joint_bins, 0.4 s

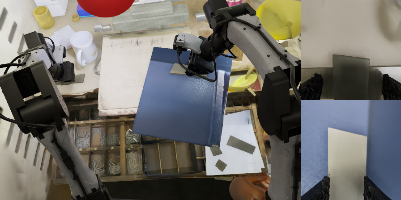R joints 19 121 111 -66 -26 -59, 411 -7 131, 5 49 -87, 99 -15 -3, 37. L joints 28 122 88 -33 7 17, 444 441 28, 40 6 -91, 16 -99 1, 61. Camera -111 24 816, 51 11 -86, 7 -99 -8

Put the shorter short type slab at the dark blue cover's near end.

128 131 134 125 128 128 0 128 128 128 128 128 128 162
